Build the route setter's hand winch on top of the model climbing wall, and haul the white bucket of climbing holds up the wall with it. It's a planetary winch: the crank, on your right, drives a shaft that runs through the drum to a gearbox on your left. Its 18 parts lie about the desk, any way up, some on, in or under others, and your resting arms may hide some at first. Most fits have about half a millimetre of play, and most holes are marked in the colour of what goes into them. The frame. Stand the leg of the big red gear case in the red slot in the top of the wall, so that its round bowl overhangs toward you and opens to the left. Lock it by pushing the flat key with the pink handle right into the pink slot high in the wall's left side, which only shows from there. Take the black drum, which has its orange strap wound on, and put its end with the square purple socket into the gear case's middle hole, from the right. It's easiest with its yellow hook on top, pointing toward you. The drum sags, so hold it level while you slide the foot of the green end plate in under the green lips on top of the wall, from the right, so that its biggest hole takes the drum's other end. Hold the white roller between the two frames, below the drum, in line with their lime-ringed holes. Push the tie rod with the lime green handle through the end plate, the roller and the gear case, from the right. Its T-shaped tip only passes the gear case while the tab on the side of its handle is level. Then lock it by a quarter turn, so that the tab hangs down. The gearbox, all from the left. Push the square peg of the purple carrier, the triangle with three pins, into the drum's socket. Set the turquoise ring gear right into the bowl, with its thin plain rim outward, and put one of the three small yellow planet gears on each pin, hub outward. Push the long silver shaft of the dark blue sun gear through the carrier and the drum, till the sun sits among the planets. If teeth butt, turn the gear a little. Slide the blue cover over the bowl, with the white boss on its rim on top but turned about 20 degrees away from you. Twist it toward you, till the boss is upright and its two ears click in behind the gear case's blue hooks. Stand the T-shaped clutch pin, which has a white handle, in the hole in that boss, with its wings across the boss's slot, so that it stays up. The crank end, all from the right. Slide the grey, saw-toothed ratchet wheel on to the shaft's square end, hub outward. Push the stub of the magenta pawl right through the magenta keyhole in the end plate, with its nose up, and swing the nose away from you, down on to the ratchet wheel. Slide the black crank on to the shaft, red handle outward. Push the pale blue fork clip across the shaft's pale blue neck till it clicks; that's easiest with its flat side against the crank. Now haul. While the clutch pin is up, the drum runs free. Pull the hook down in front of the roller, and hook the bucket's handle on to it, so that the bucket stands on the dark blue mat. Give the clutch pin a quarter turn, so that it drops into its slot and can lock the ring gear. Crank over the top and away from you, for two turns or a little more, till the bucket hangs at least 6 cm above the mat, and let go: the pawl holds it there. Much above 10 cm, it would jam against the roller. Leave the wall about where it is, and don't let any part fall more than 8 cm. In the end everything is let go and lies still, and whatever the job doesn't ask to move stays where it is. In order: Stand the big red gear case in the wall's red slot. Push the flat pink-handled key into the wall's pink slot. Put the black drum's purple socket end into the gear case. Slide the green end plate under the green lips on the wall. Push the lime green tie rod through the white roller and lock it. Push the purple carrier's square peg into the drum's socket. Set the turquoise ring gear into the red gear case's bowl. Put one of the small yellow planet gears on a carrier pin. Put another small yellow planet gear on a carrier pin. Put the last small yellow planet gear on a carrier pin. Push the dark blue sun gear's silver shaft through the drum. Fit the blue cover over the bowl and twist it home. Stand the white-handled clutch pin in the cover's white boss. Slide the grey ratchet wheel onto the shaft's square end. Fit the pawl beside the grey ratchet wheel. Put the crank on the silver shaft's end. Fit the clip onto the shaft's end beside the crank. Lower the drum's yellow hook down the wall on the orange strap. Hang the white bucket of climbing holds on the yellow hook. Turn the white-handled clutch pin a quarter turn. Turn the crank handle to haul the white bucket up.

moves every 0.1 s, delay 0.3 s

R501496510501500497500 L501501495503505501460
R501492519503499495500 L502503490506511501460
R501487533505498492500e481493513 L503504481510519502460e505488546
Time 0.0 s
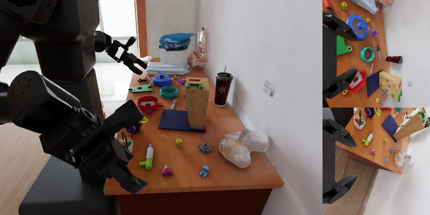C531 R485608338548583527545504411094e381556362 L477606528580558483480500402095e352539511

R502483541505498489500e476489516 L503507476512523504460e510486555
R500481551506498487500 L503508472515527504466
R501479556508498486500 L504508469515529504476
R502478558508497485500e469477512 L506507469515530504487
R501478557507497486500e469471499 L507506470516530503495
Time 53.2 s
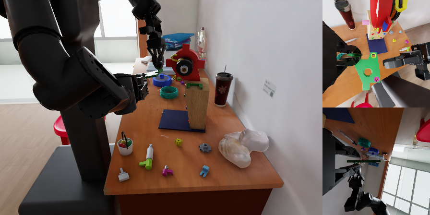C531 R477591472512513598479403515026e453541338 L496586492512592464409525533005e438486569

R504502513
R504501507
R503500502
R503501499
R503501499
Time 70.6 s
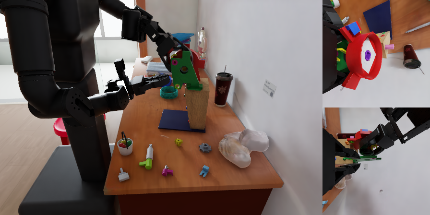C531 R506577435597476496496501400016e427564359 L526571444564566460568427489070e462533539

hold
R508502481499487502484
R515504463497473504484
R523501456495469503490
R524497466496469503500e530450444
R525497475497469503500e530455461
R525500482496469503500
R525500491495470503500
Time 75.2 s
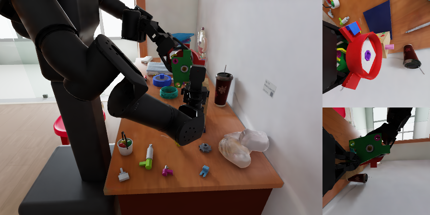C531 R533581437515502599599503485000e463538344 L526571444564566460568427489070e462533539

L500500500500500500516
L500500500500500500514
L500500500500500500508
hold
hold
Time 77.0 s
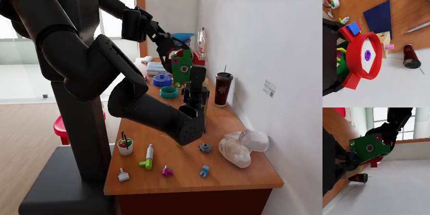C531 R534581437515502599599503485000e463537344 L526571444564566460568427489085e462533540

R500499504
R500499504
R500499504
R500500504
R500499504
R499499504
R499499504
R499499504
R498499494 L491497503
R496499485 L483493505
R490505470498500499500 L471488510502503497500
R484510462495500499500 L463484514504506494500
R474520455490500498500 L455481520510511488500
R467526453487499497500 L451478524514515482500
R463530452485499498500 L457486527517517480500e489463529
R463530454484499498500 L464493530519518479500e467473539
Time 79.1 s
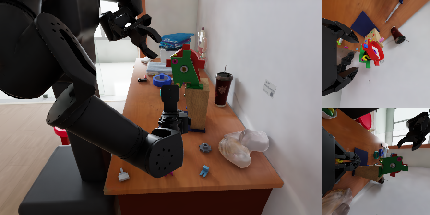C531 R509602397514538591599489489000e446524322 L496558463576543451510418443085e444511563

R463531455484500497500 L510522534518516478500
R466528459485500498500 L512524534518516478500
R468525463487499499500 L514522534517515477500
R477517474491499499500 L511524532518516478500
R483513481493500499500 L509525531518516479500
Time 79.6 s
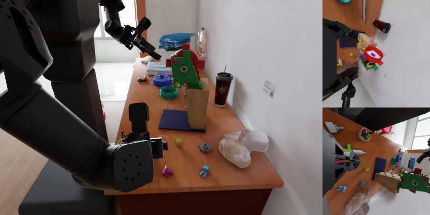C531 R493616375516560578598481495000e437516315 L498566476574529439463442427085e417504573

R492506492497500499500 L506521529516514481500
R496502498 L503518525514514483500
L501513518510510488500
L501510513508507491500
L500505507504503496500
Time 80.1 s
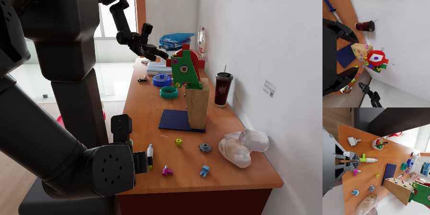C531 R484623364516570570598478499000e433512313 L502575491564521426427486433085e423503572

L501503503
hold
hold
hold
R501506505500501500540
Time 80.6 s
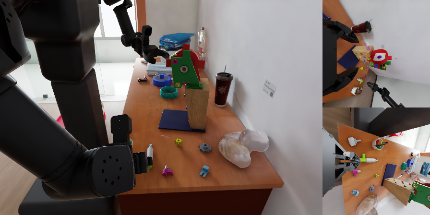C531 R484623364516570570598479499000e433513313 L502578495560521423421500439085e428503572

R502512509500501500540
R501517512500500500535
R501520511500500500516
R501518509499500501506
R501514507
R502512506
R501513507
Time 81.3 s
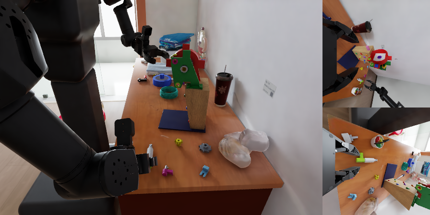C531 R485629370517569570598478498041e436518315 L502578495560521423421499438085e428504572

R500512505
R500510504
R500506501
R500503500
R500502499
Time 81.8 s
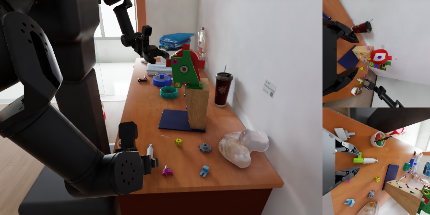C531 R486635374517569570598479498041e438522318 L502578495560521423421499438085e428504572

hold
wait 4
R500500499500500500460
R500500499500500500460
R499500500501500500468
R499500501501500500481
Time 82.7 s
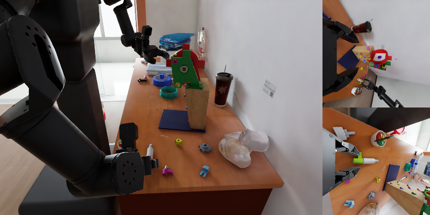C531 R486636374517570570598479498037e439523318 L502578495560521423421499438085e428504572

R500500500500500500481
R500500500500500500481
hold
hold
hold
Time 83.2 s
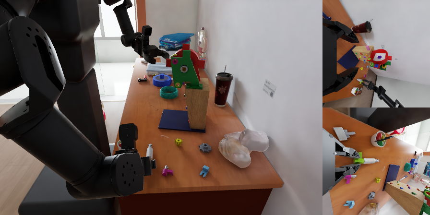C531 R486636374517569570598479498020e438523318 L502578495560521423421499438085e429504571

hold
R500490500502500500490 L499503495495501503460
R500480500504500500490 L497506490490502506460
R503468510505500500490 L493512483484504510460
R507460521505501501490 L491516478480505513476
R511457540504502502490 L488520473476506516491
R512459553502502503490 L487520471474506518500
R512460564502501504490 L487520469473506518500
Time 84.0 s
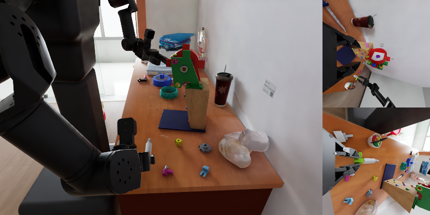C531 R486626376516566573598481496020e437518316 L502581489555510417421475444043e438511566

R513463564500502504490 L489518470473505517500
R512464564500502504490 L489517470473505517500
R512463564500502504490 L490517471473505517500
R513464564500502504490 L493515474476505515500
R513464564500501503490 L494514477479504513500
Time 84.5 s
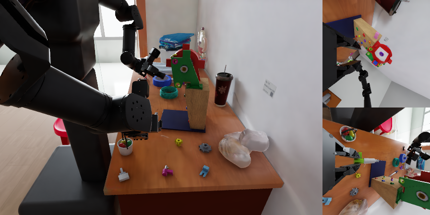C531 R491612401514569571599489490020e437512314 L497589476548486413431434472041e447528556

R511467557499501503490 L496511484485503510500
R510469551499501503490 L496508488489502507500
R509476538 L499504496495501503500
R508482528501500500490 L499501499
R504491513
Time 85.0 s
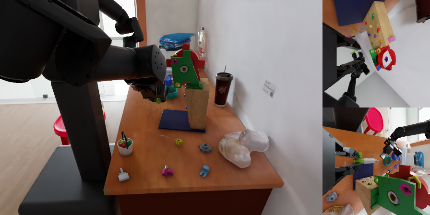C531 R496596433511572568599500485020e451516321 L494596464548464420450414508041e447542545

R503495505e506495502
R502498500e503495500
R502498500
R502498500
R502498500
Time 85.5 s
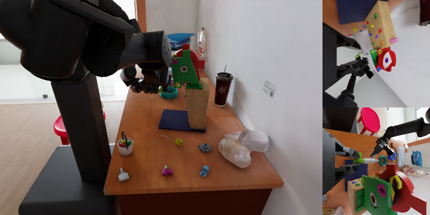C531 R497592440510572569599500485020e458517326 L493596463548464420451414509041e447543544

hold
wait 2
L503498495
L506496489500499500500
L509494483
L510492480499498500500
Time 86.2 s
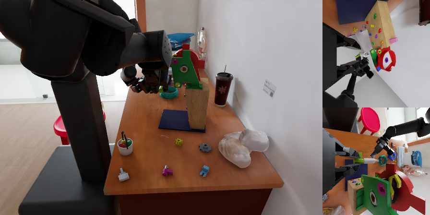C531 R498591440511572569599500485020e458517326 L494596463547464420450414509041e447543544

L510491482
L509492484
L509493486
L509493487
L507494489
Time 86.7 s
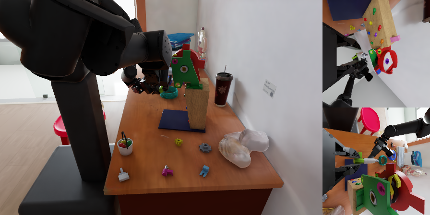C531 R498591440511572569599500485020e458517326 L497594456549464421450414508041e449544542

L506494490
L504496493
L502498496
L501499498
hold
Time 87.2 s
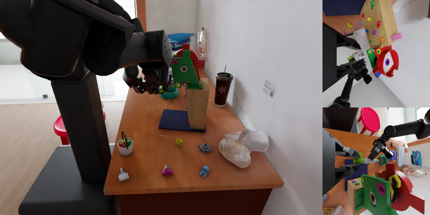C531 R498591440511572569599500485020e458517326 L501591451549464421450414508041e451543540

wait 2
L500499499500500500494
L500500500500500500494
L500500500500500500487
L500500500500500500487
L500500500500500500487
L500500500500500500487
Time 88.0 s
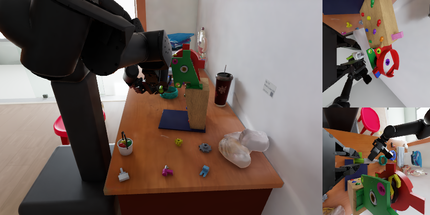C531 R498591440511572569599500485020e458517326 L501591451549464421450414508036e452543540

L500500500500500500487
L500500500500500500487
L500500500500500500494
L500500500500500500494
L500500500500500500494
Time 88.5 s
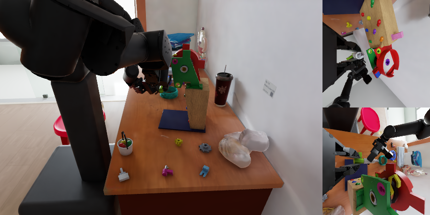C531 R498591440511572569599500485020e458517326 L501591451549464421450414508024e452543540

L500500500500500500504
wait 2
R499500495
R499500489
R498500487
R498500487
R498500487
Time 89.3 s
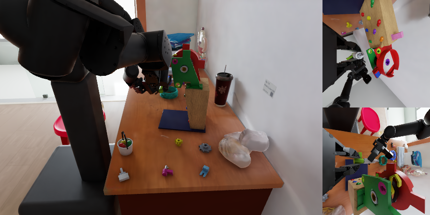C531 R498591438511572569599500485020e457516325 L501591451549464421450414508024e452543540

R498500487
R498500486
R497501485
R497501482
R497501479
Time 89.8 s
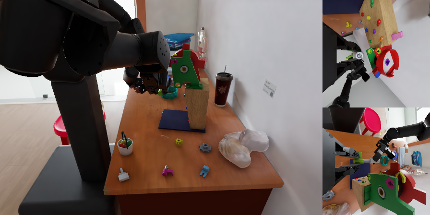C531 R497591431511572569599500485020e452513321 L501591451549464421450414508024e452543540

R496501478
R496501478
R496501478
R496501479
R497502483
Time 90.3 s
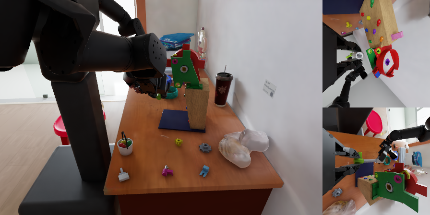C531 R496591422511571569599500485020e445509316 L501591451549464421450414508024e452543540

R498502487
R498502493
R499502497
R499502500
R499502500
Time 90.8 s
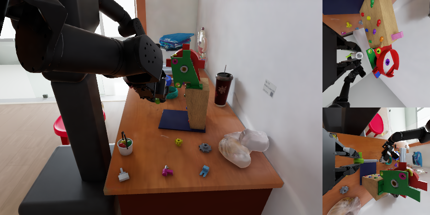C531 R495591413511571569599499485020e439506313 L501591451549464421450414508024e452543540

R499502500
R499502500
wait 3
R505493495 L510496498
R511486490500501500490 L519493497500502500500
R530486490 L525491497
R542490494501501499490 L526491497
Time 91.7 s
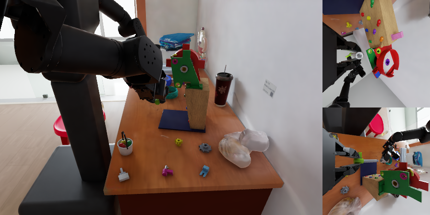C531 R494591413510572569599500485020e439506313 L501591451549464421450414508024e452543539

R539493498 L515494498
R530495499 L507497499
R516496500 L502500500
R506497500
R501498500
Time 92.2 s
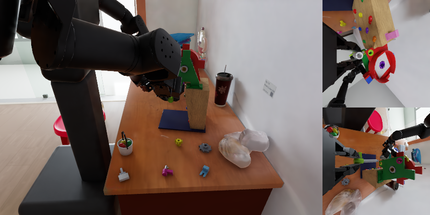C531 R508587410511571569599500484020e443506315 L510588449548464420450414509024e456541539

R501498500
R501498500
R501498500
R501498500
R501498500
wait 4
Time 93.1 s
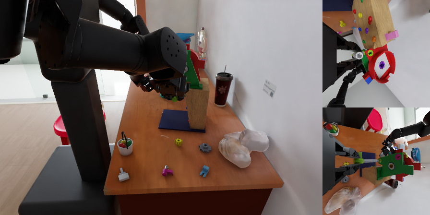C531 R511586410512571570599500483020e445507315 L510588449548464420450414509024e456541538

L503499500
L505499499501501500500
L509498499
L511497499
L512497498
L514496498
L512496498
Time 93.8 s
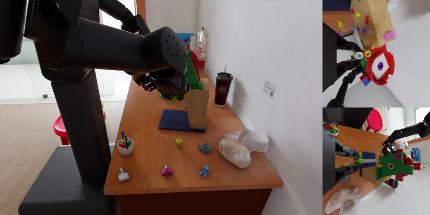C531 R511586410512571570599500483020e445506315 L513587449547465419450414509024e457540538

L509497499
L504499499
hold
hold
hold
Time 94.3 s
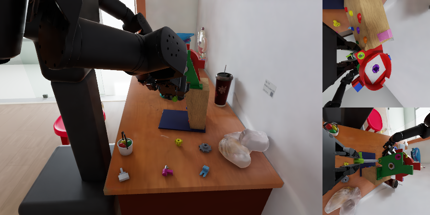C531 R511586410512571570599500483020e445506315 L518586448547465419450414509024e459539537

hold
R500500503
R501500505
R501500506
R501500506
R501500505
R501500504
R501500503
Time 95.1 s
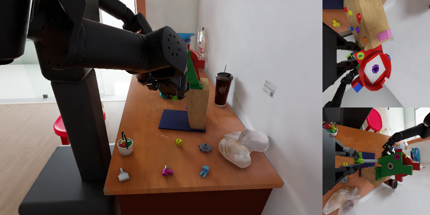C531 R511586411512571570599500484020e446507316 L518586448547465419450414509024e459539537

R501501503
R501500506
R501501508
R501500510
R502500511
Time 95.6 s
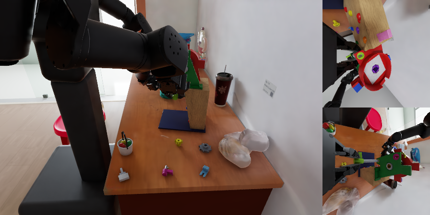C531 R512586413512571570599500484020e447507317 L518586448547465419450414509024e459539537

R501500507
R501500502
hold
hold
R501500506
